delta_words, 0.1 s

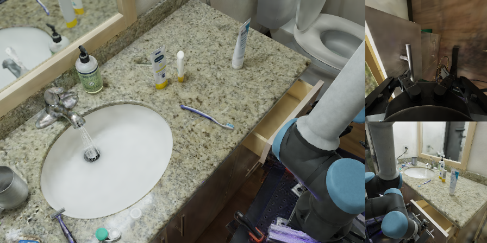R 470 1033 698, -49 85 19, 66 51 -56, 85. Camera 921, 0 82 57, 100 0 0

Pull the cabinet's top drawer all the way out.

R right 2 near 2 tipaway 0
